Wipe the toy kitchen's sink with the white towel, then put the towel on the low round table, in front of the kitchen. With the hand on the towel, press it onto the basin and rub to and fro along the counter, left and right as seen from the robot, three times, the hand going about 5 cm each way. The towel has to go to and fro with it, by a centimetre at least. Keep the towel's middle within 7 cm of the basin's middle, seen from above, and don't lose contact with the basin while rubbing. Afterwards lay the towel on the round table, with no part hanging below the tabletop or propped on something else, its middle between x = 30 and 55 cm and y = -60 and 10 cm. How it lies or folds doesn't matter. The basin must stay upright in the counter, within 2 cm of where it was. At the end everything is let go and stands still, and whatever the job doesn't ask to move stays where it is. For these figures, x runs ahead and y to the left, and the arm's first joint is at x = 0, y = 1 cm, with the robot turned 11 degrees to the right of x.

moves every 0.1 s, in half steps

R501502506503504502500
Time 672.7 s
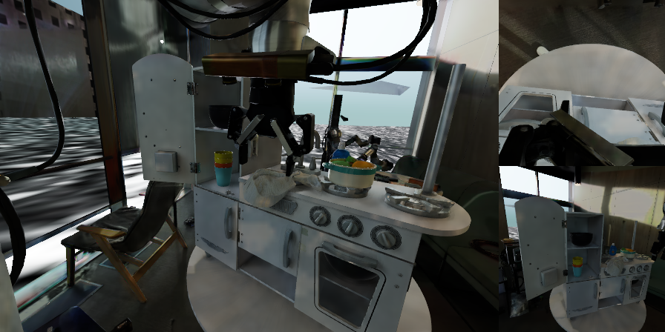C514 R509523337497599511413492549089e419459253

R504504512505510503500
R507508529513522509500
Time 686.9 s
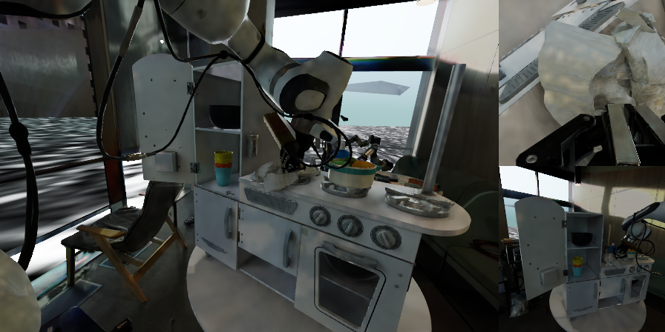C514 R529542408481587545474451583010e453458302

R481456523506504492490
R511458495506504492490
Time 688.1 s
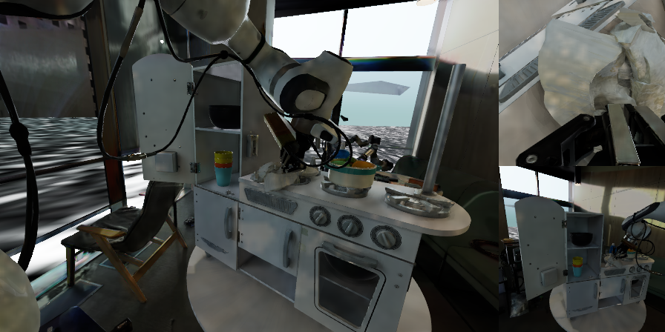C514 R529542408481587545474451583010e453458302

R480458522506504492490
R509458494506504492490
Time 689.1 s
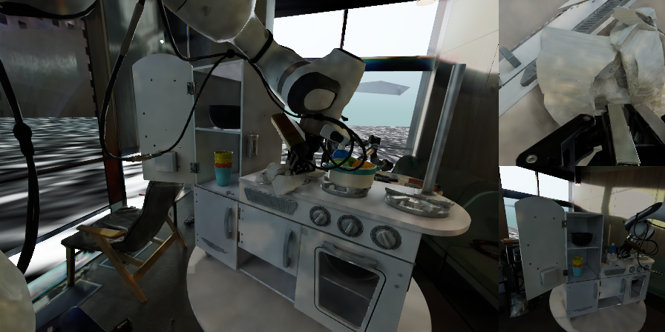C514 R534542403483587546475451584010e454458302

R437456558505500496490
R444458551505502493490
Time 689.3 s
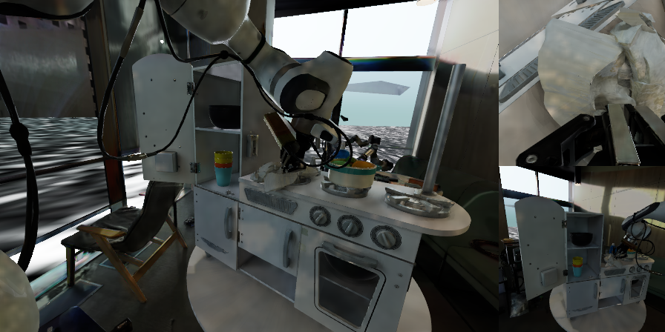C514 R529542408481587545474451583010e453458302

R480458522506504492490
R509458494506504492490
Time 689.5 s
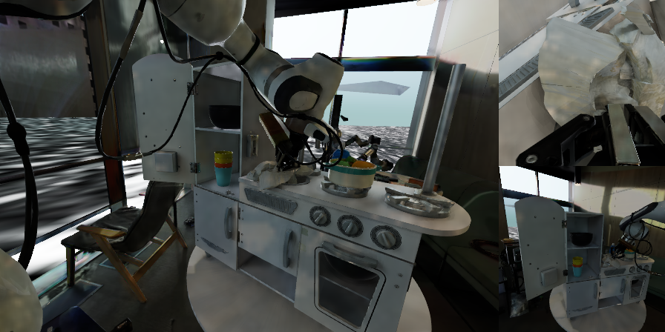C514 R527542410481587545474451583011e453458303

R521452481506506492490
R521444481506504492490
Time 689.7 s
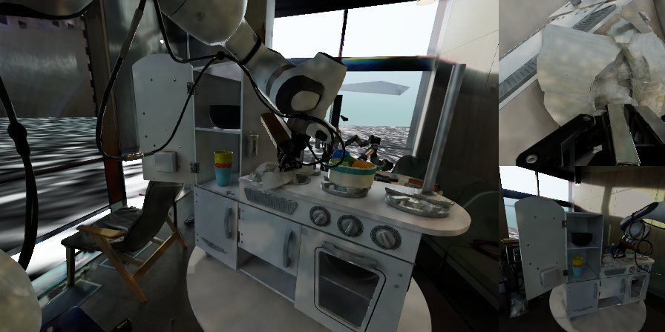C514 R529542409481587545475451584011e453458302

R516424477504504491490
R513404475504504491490
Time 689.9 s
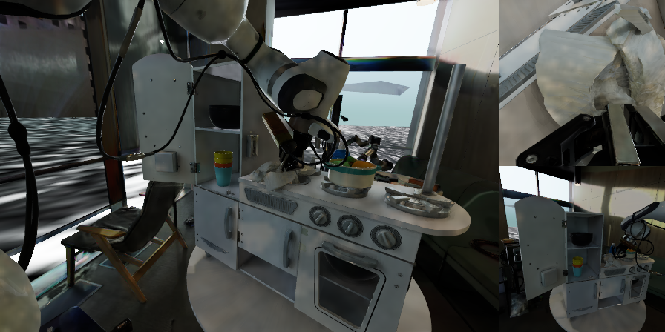C514 R530541408482587546475451584011e453458302

R506380467500510490490
R496362461496516492490
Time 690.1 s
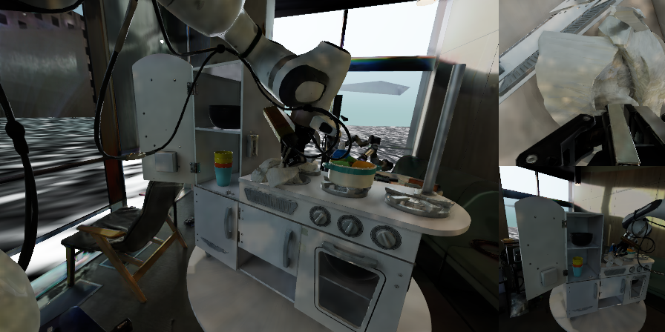C514 R531536406485588545476452585011e452457300

R484352452490524493490
R472348449487530494490
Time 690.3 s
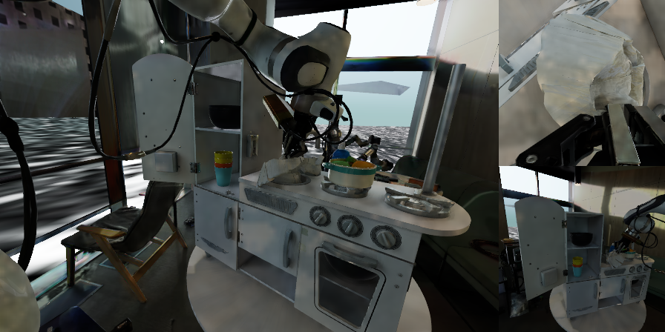C514 R531529403488590543481456588011e450456296

R458358439483538493490
R447370429480544493490
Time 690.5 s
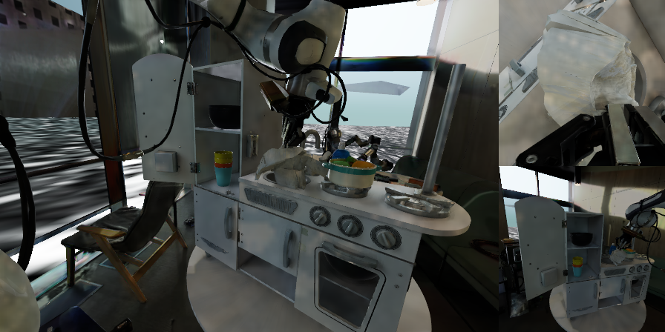C514 R530523400491591540487459590011e448455293

R440388419480548493490
R438404410480552493490
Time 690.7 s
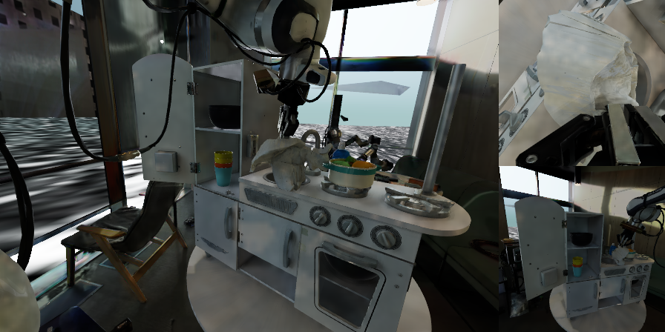C514 R526515395496594533500467594011e444454287

R446426420486542492490
R456440430490534493490
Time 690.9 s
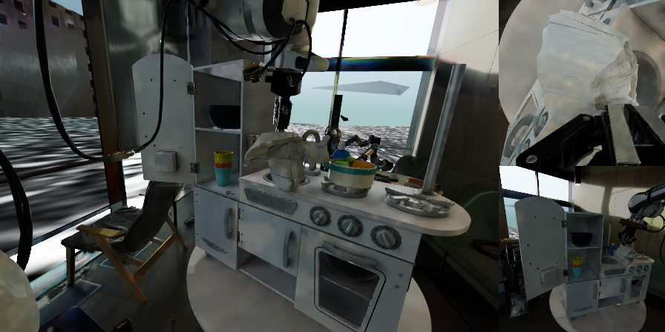C514 R523512391499596529508471595011e442454284

R471454450497522493490
R482462463499514494490
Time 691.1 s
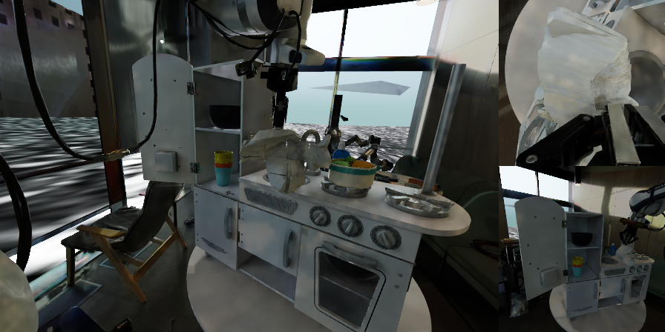C514 R520511388501596527514474595011e440453281

R490468473502508494490
R492468477502506494490
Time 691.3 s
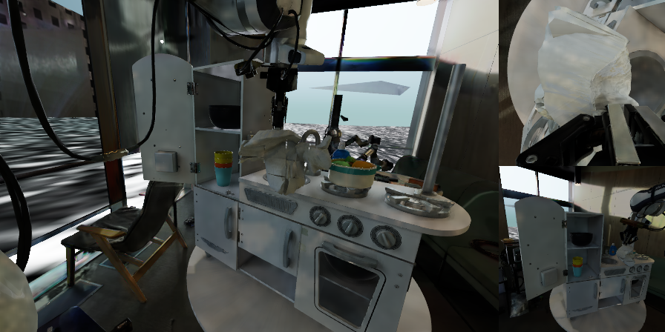C514 R520511387501596526515474595011e439453280

R492466480503504492490
R493462483503504492490
